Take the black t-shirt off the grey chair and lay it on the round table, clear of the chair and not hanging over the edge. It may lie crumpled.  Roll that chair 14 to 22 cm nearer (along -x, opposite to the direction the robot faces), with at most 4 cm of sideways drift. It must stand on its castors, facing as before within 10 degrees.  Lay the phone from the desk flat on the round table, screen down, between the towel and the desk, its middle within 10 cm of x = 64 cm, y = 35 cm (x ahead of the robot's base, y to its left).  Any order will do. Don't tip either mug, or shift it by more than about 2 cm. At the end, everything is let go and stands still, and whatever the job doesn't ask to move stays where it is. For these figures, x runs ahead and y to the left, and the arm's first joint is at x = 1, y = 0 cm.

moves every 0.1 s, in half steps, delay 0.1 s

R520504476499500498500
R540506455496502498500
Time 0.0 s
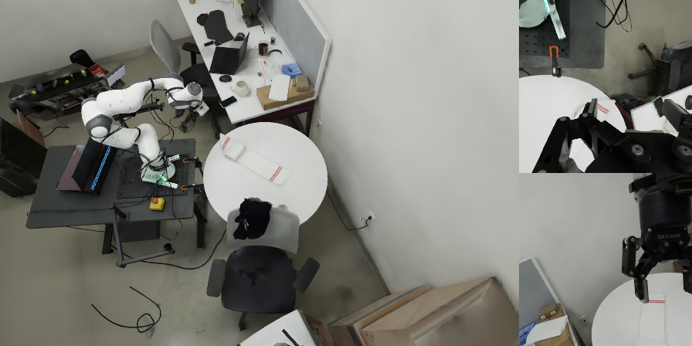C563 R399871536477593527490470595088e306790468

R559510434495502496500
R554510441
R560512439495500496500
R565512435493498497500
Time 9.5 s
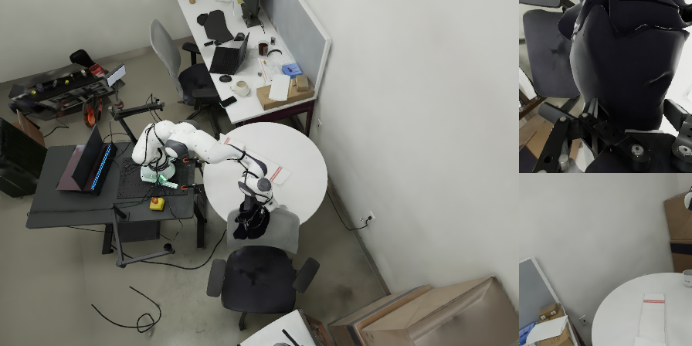C563 R506917401498600501503499600086e406815455

R504508495498506497460
R504508495498506497460
R504508495498506497460
R504508495498504497460
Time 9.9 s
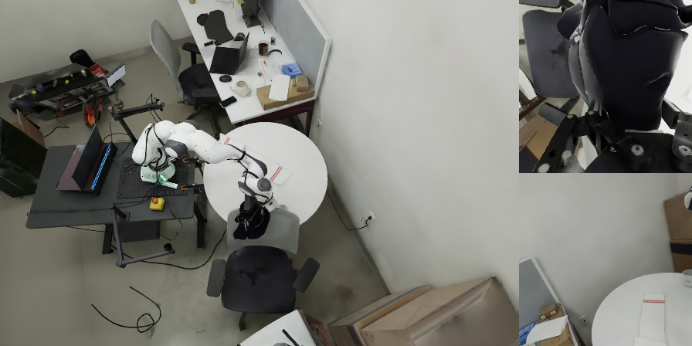C563 R506917401498600501504499600078e406815455

R504508495
R502508496
R502508496
R500508497
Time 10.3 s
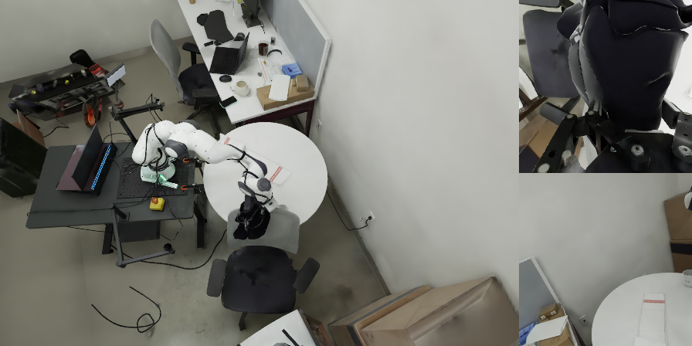C563 R506917401499600501505499600078e406815455

R500482497
R500458497
R500418500
R500376500
R500332503
R496346501
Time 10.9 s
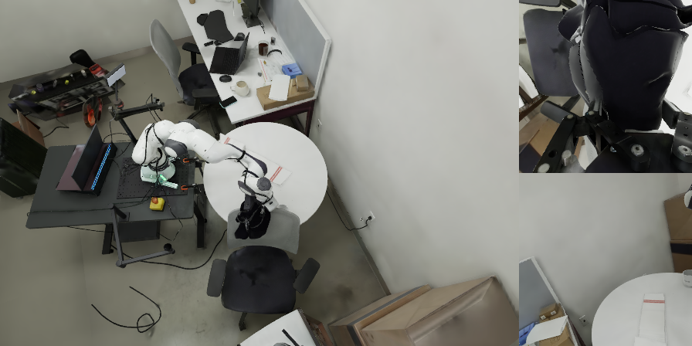C563 R507913401500600501505499600078e405814456

R485342503
R480348502497498507490
R480342502496498508490
R480332502496498508490
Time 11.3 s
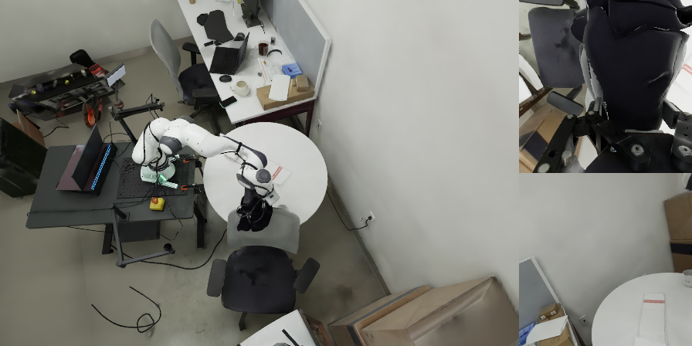C563 R509891401503600501506498600078e401809457

R480326502496500508490
R480326502496500508490
R478326500496500508490
R482328498496498508490
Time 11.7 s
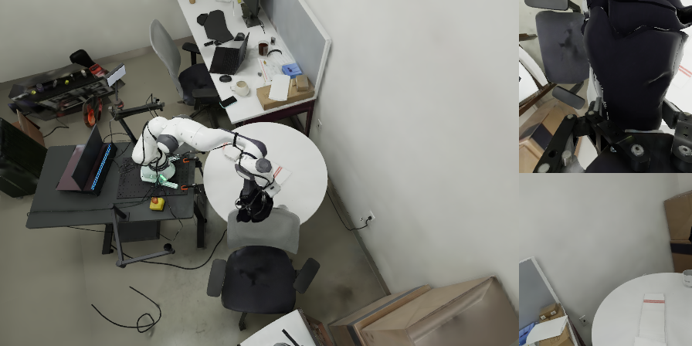C563 R508866403503600502506498600078e400807456

R485346493496498508490
R490380492496500508490
R498432490496500505490
R510462490
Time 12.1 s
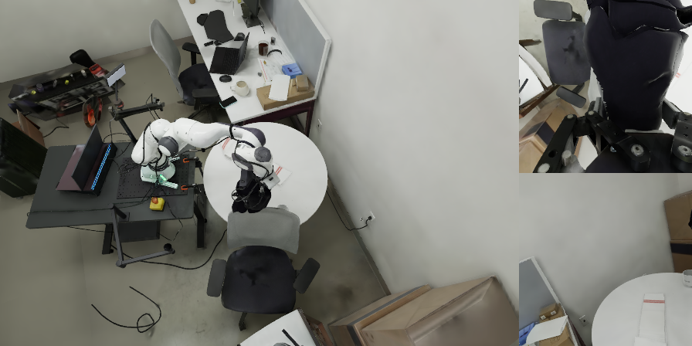C563 R505847403500600502506498600078e402811453

R508474497
R498482504e522540482
R492482506e517532486
R488482504e514528485
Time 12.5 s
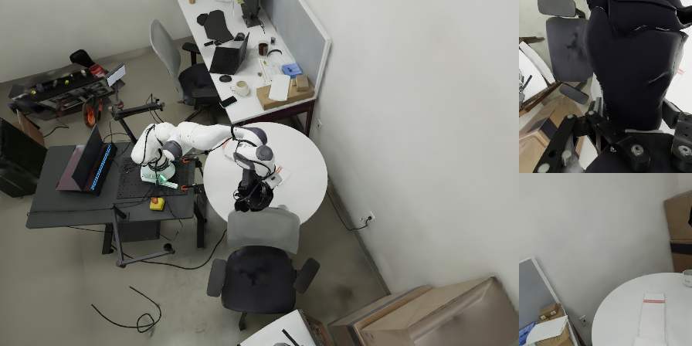C563 R507847402501600501507499600078e405816451

R491482504e512524486
R498482504497496502490e509520489
R498486501e508516490
R498490494e504512492
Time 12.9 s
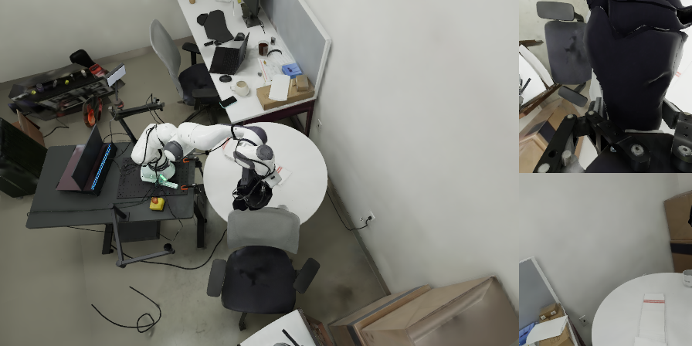C563 R506845404499600501505499600078e406818450

R499496488e499502496
R500498493e498496501
hold
R502500506e497488509
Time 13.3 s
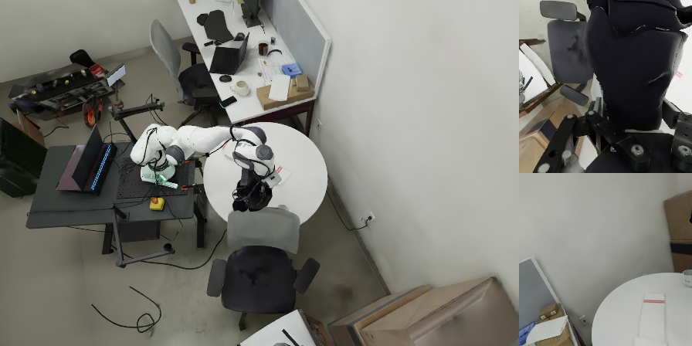C563 R506844402500600500505500600078e407821448

R500500507e495486511
R501500504e494484512
Re492484510
Re492482510
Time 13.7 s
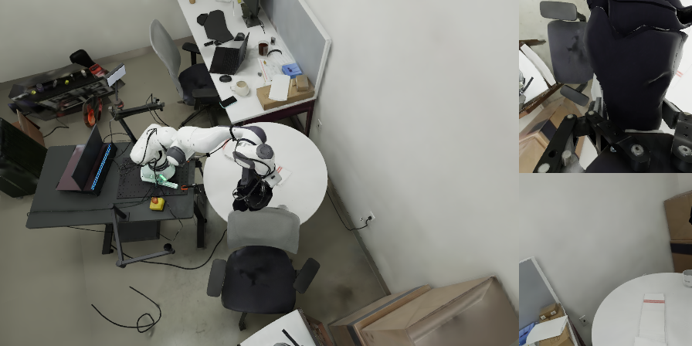C563 R506844402500600500506500600078e407821448

Re492482510
Re492482510
Re494482512
Re494482512
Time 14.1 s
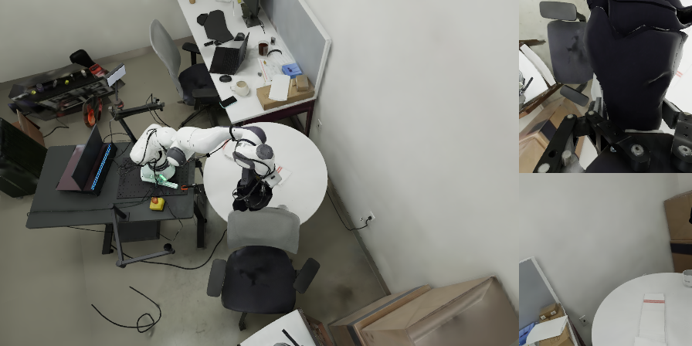C563 R506844402500600500506500600078e407821448

Re495482513
Re495482513
Re494482512
Re494482512
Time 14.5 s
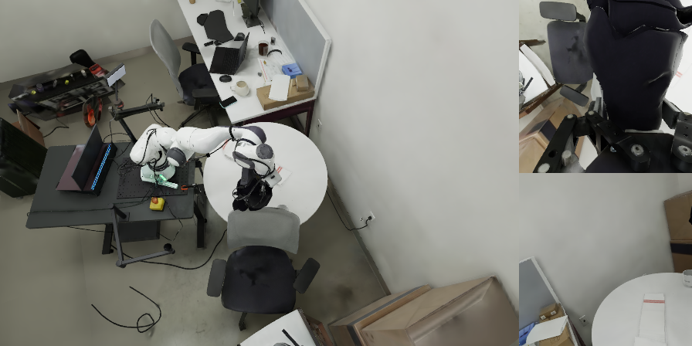C563 R506844403500600500506500600078e407821448

Re494482512
Re494482512
Re492480513
Re492480513
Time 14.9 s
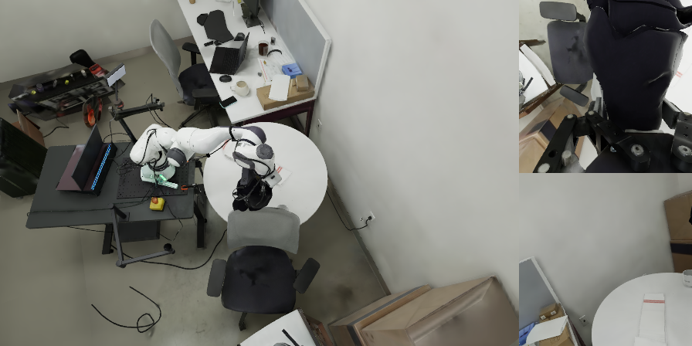C563 R506844402500600500506500600078e408822448

Re492478513
Re492478513
Re490478514
R501500519500494500490
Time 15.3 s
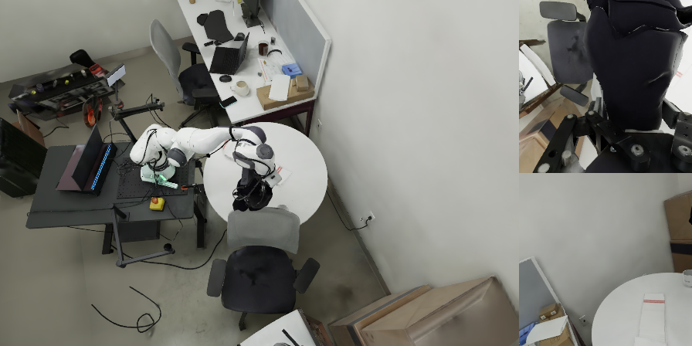C563 R506844403500600500506500600078e407820449

R497502531500490500490
R494506558500480500490e432386553
R487506582498472501490
R475502573500474503490
R465502583500472503490
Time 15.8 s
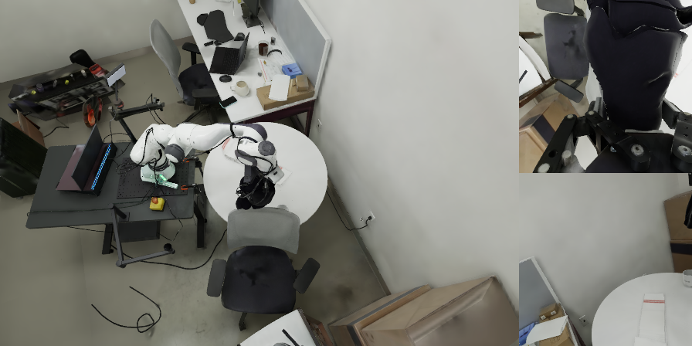C563 R509846409501600500499500600078e405815452

R461508584500470503490
R463514590498466501490
R464514567498472501490
R465530566497470500490
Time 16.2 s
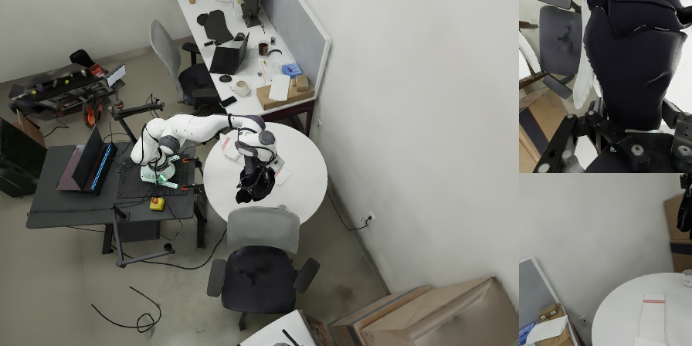C563 R508846424500600501485499599078e398805459

R466544563497468500490
R468548559496468501490
R468566552494468499490
R471578542494470499490
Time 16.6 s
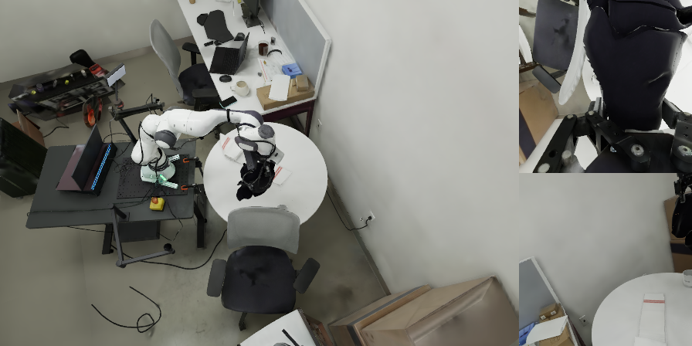C563 R508851433500600500473500596078e393800463

R470586533493470497490
R469594526493472497490
R470598521493472497490
R469600519493472497490
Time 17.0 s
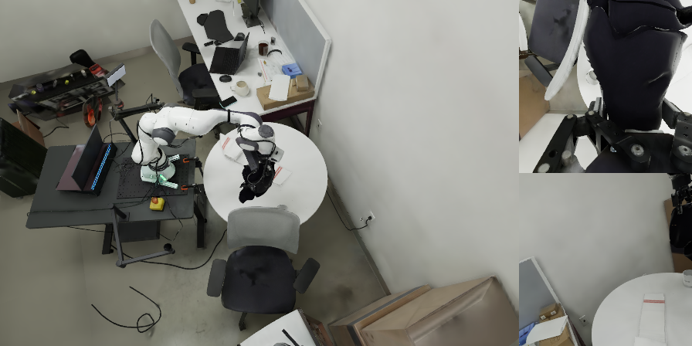C563 R509864437501600497461503592078e391797465

R468574513494478499490
R469572512493478497490
R470574513493476497490
R471586515492474496490
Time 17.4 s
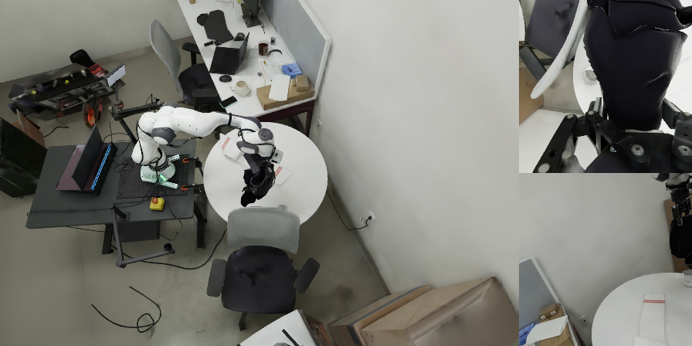C563 R509876440502600495453505588078e390797466

R469568512493478497490
R470574513493478497490
R472576512495478496490
R475588513495476496490
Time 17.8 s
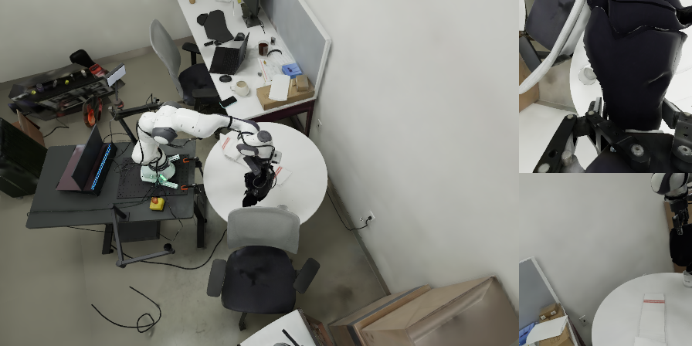C563 R509887442503600492445508583078e390797466

R475572510496480498490
R475578510494480499490
R479584512493478497490
R479596515492476496490
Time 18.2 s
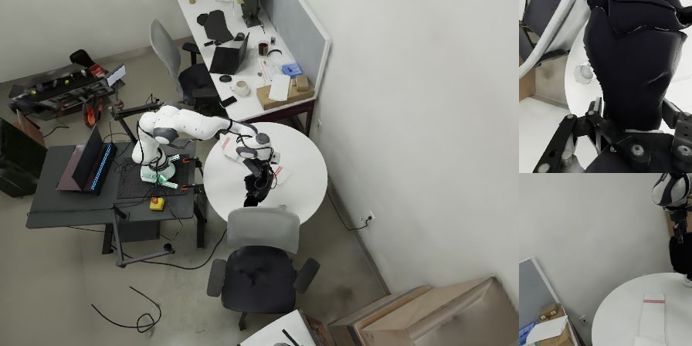C563 R508897445505599491438510578078e392797467

R478578510493480497490
R471578515493482497490
R465578520492484496490
R461584525488484494490
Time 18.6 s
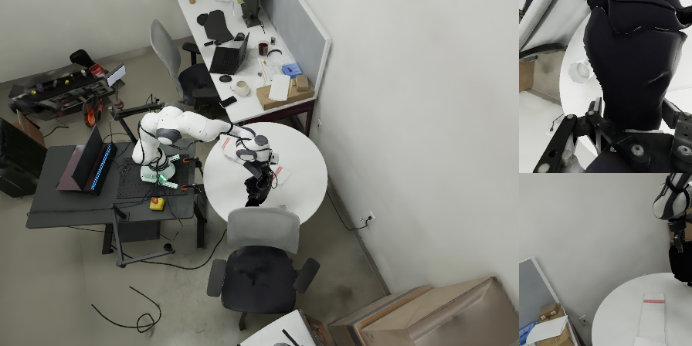C563 R508909448507599488432514572078e394799467

R450588533487488492490
R440588537484492491490
R431584538483496490490
R441558524489498491490
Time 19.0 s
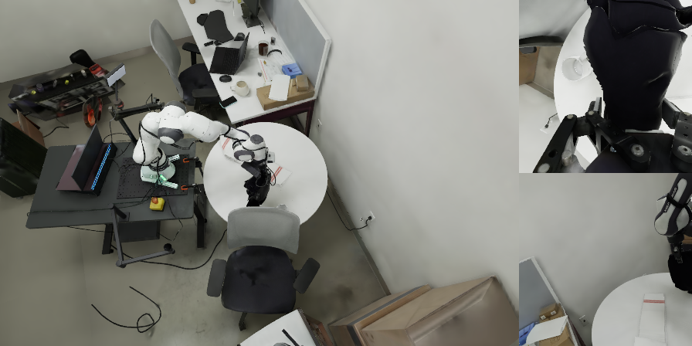C563 R506920453511598482429520567078e395799469

R437556525490500492490
R434556524489502491490
R427564529488502489490
R436550523491502491490
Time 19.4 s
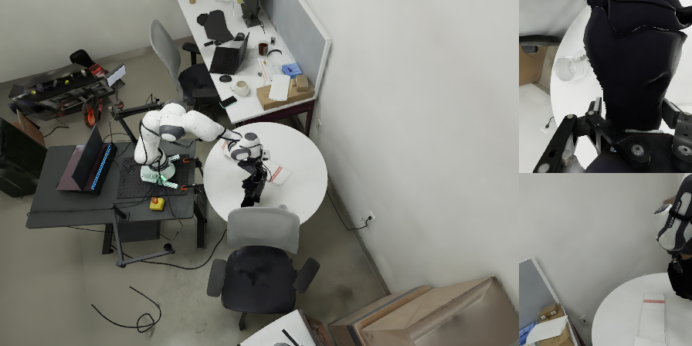C563 R500930459515595474429529564078e395800473

R433554530493502493490
R433556530493502493490
R431562531493502493490
R420574536495504493490
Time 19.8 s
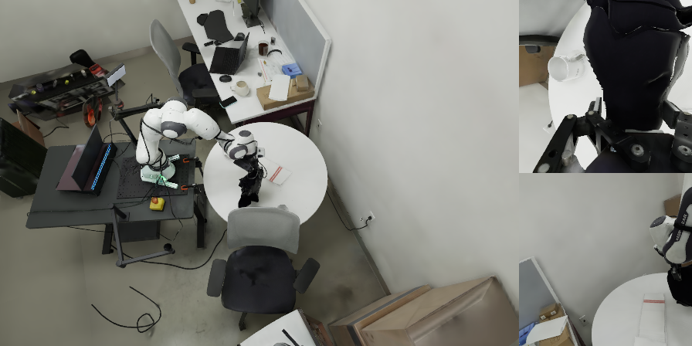C563 R495936465519593469430535562078e396800478

R417582538497504495490
R424572534
R425570535500502497490
R425566535500502497490
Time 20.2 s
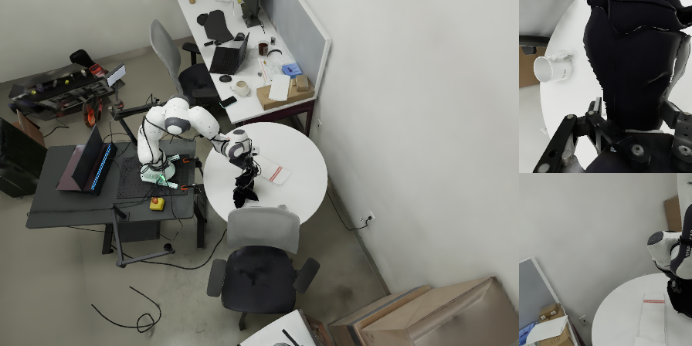C563 R488947472521591465431539561078e399803485

R430556529e502512552
R425560535502502499490e501514558
R419566542502502499490
R429554535
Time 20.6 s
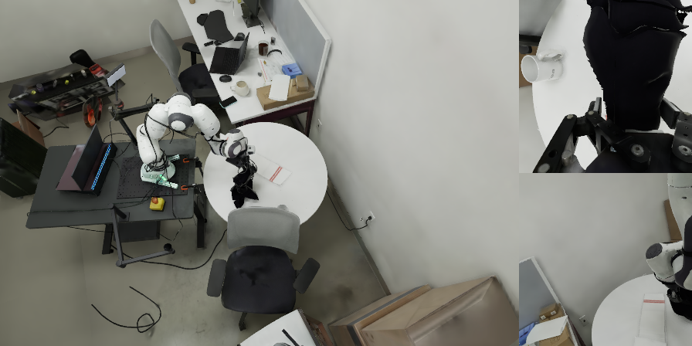C563 R483953477523590463431542559078e400805491

R429552535
R432544533506504501490
R435538526507504500490
R436532523507504500490
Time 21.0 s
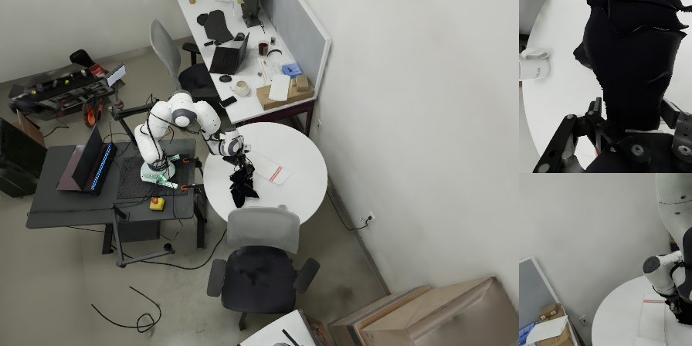C563 R477962484524589462432543559078e401809499

R439528518507504503490
R441524514507504503490
R446520511507504503490
R449516507507504503490
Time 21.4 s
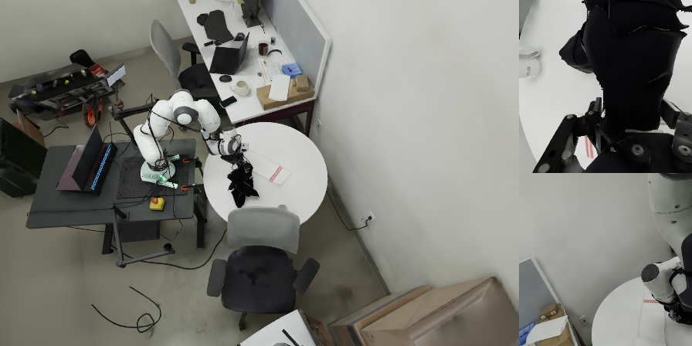C563 R474965488524589462432543559078e402811502

R449516504507504503490
R449516504507502503490
R449514504507502503490
R449514504507504503490
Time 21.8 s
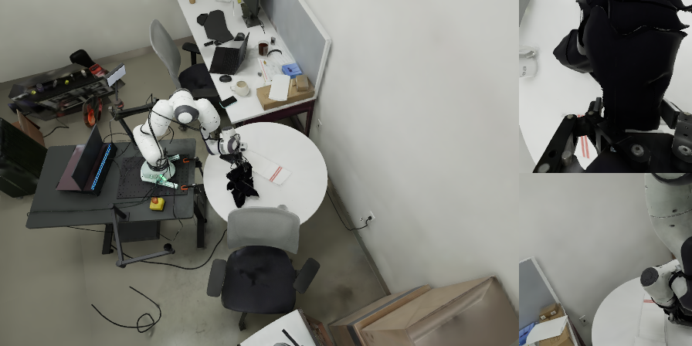C563 R472967490524589462432544559078e402812505

R454510500507504503490
R459506497507504503490
R461502493507504503490
R464500491507504503514
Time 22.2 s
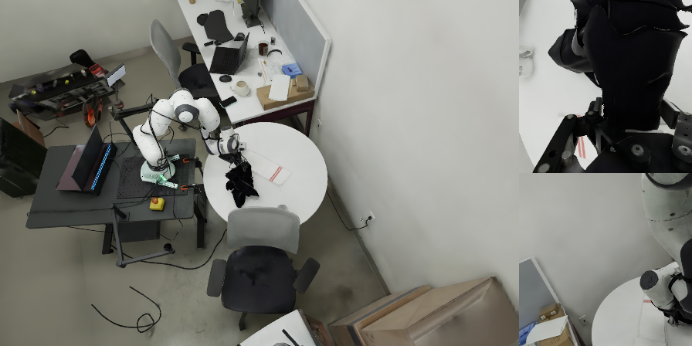C563 R470968491524589462432544559078e401813506

R463500489507502503510
R463500489507502503510
R466500490505502504505
R472498491
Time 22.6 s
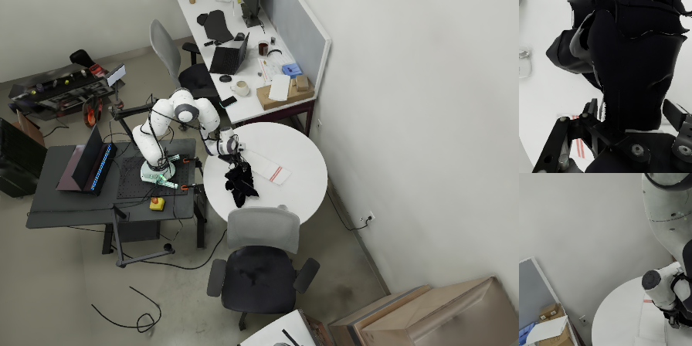C563 R469969491524590464432542560088e401813506

R482494495
R492492499
R498490501
R501490502
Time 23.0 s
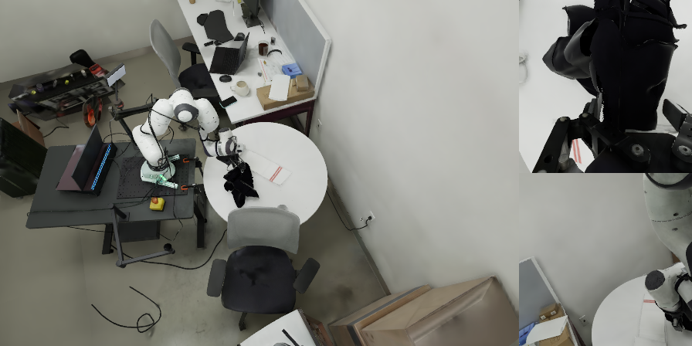C563 R465969490522591464432541561088e401812506

R503494500
hold
hold
hold
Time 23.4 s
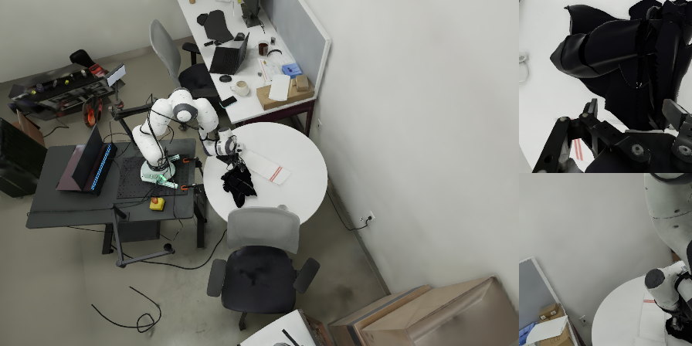C563 R466968490523591465432541561088e400811506

hold
hold
hold
hold
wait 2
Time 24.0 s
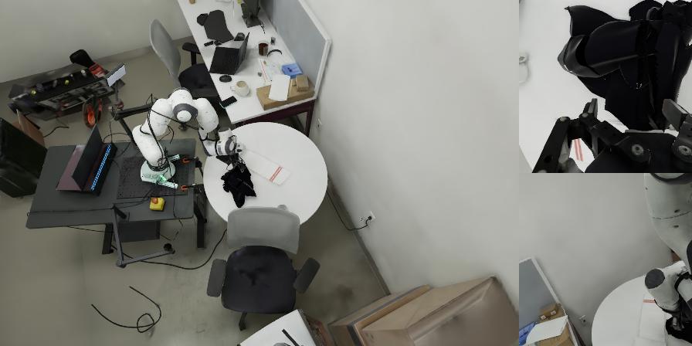C563 R466968490523591464432541561088e400811506

hold
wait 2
R493468515
R483432529
R483402531503506500500
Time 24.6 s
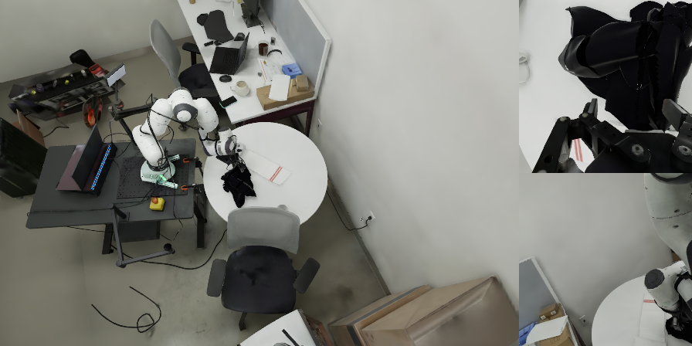C563 R466967490523590464432541560088e399810505

R479382527504510499500
R490382492510522500500
R500390461514534500500
R512404433519542499500
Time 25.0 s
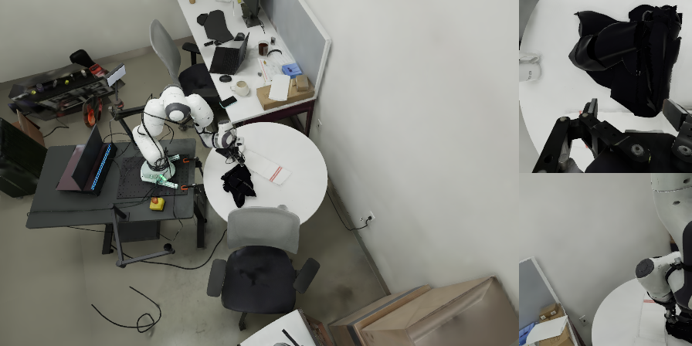C563 R466954493521591463436541565088e392801500

R522414419520548498500
R525420417520550498500
R528422422520550498500
R533424425520550498500
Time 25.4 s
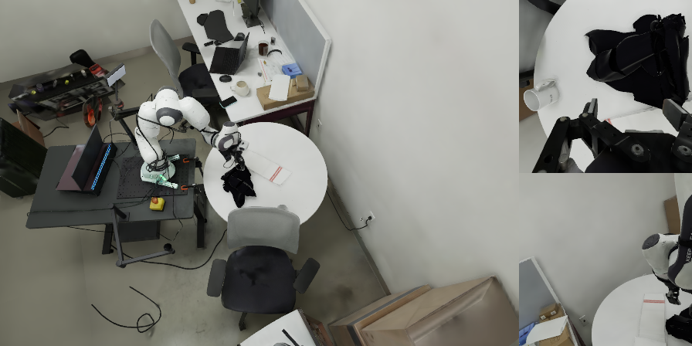C563 R470942481514593467455535582088e387794489

R540422428519550499500
R544422427518550497500
R546424426518550497500
R548424425519550496500
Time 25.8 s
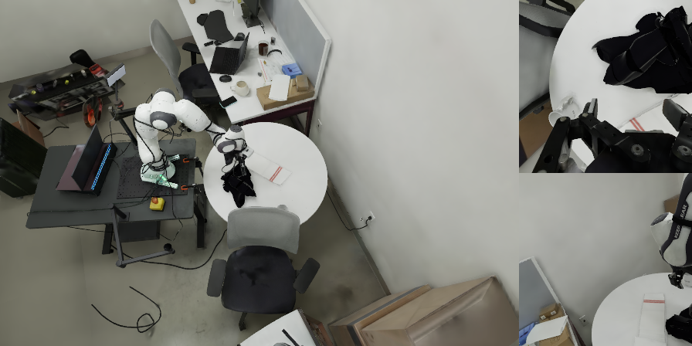C563 R476930467506596474481527595088e383791482

R549426424519550496500
R552426425519550496500
R552426425518550497500
R554426423518550497500
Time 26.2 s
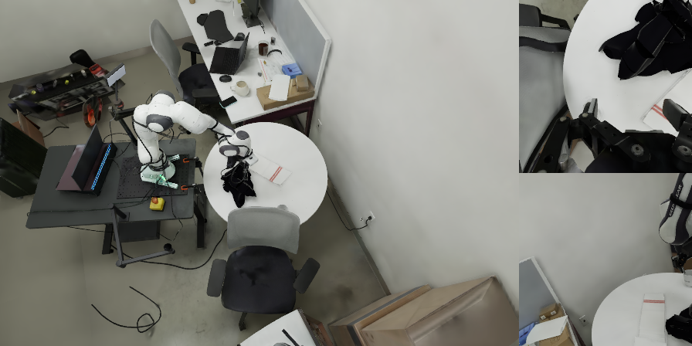C563 R482920457502598481504519598088e382791478

R555426422518552497500
R556428419518552497500
R559432417518554497500
R560444414516552499500
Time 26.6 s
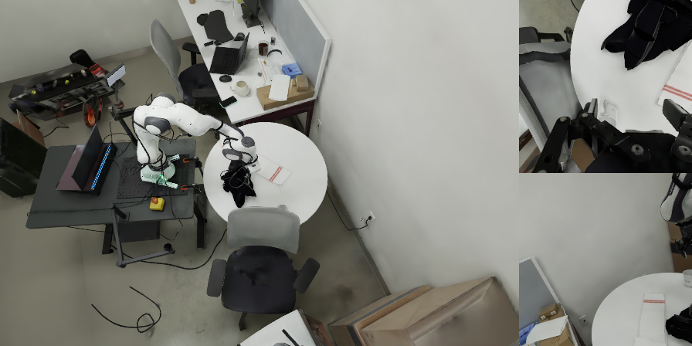C563 R488907444500600492530508595088e383791474

R561456413513550498500
R554472428509542499500
R554484423506538501500
R553490419504536502500
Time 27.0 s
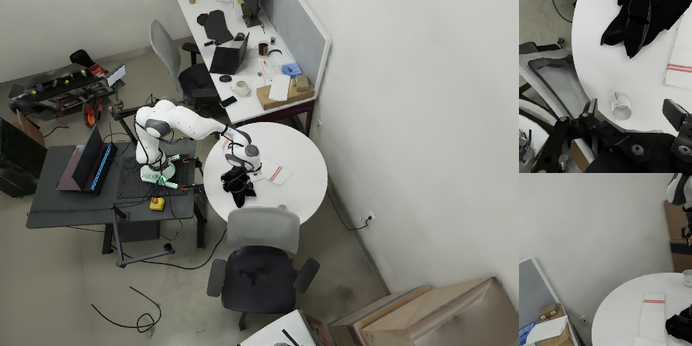C563 R493900434500600498547502588088e385793471

R552492417503534500500
R552496407503534500500
R552500403500532500500
R552502403498530501500
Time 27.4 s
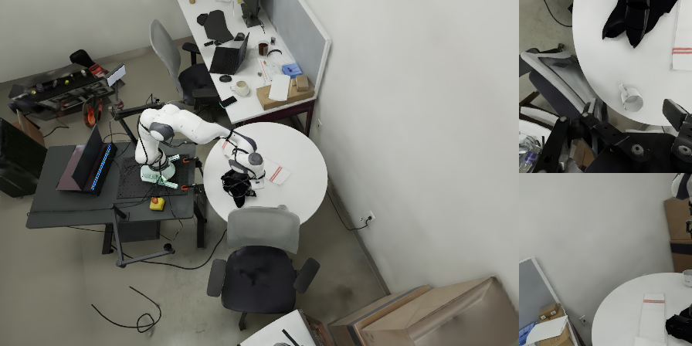C563 R497898421500600501560499580088e392797467

R545504422498526501500
R544506430498522501500
R541506440498520501500
R537504445498520501500
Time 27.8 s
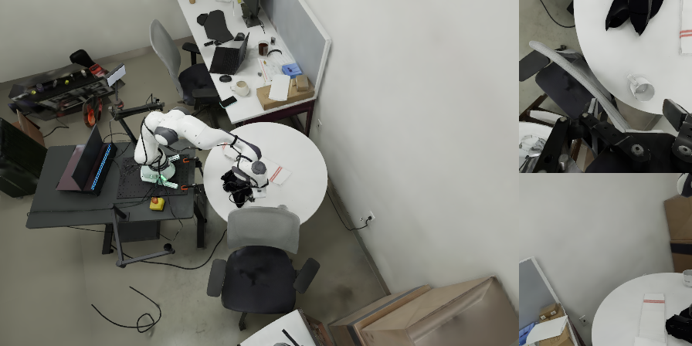C563 R501898411500600501566500575088e397802464

R535504449498518501500
R531502454498516501500
R529502461499514498500
R526502464499514498500
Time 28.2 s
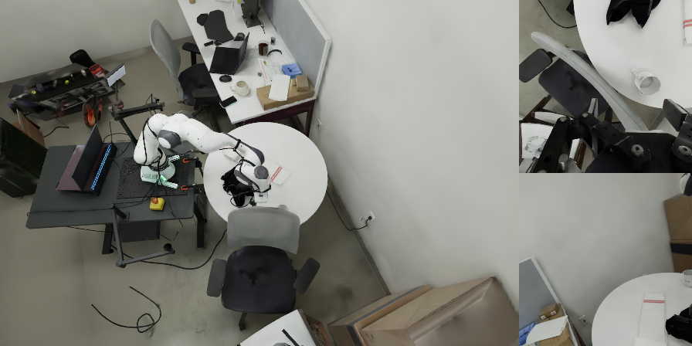C563 R503899406499600501569500572088e400805462

R523502467499514498500
R522502468498514501500
R522502468498512501500
R521502473498512501500
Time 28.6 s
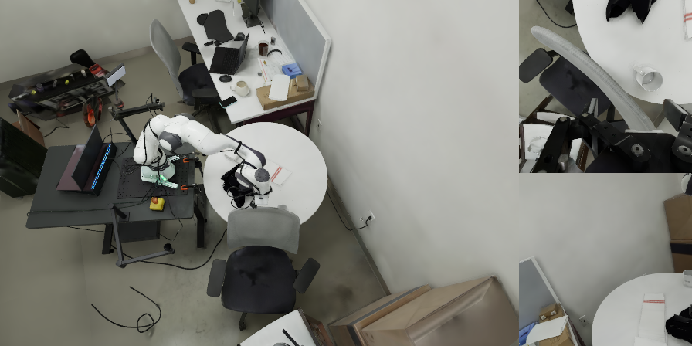C563 R504899403500600501571500570088e401807460

R520502479497510500500
R519502485497508500500
R515502487497508500500
R515500487497508500500
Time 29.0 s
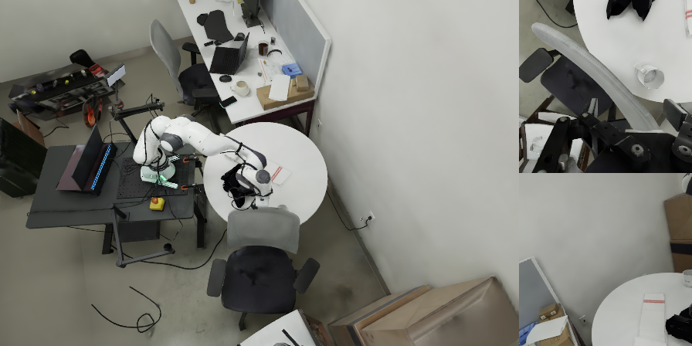C563 R505899402499600501572500569088e402809460

R514500488499508498500
R512502489500506500500
R510502493
R507502495
